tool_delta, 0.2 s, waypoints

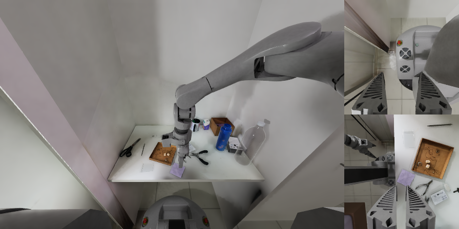R 45 522 352, 0 100 0, 1 0 100, 31. L -201 922 60, 0 98 18, 100 0 0, 119. Base. Camera 631, 0 50 87, 100 0 0

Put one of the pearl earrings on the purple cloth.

R500500500500500500501 L500500500 B510504500
